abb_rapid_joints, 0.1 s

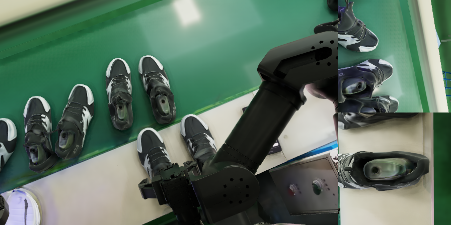R joints -92 -21 114 -142 34 36 86, 250 15 134, 29 1 -96, 0 100 1, 94. L joints 26 27 46 -132 14 52 -52, 373 440 165, 78 -30 -56, -36 -93 0, 94. Camera 207 25 943, 23 -9 -97, -38 -92 0
T_ROB_R: MoveAbsJ [-91.6,-21.2,114.3,-141.6,34.2,35.6,85.9], vmax, fine, tool0;
T_ROB_R: g_MoveTo 94.4;
T_ROB_L: MoveAbsJ [26.3,26.6,45.6,-132.1,14.5,51.6,-52.4], vmax, fine, tool0;
T_ROB_L: g_MoveTo 94.4;

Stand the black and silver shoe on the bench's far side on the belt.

T_ROB_R: MoveAbsJ [-91.8,-18.5,115.8,-139.8,34.1,37.0,85.0], vmax, fine, tool0;
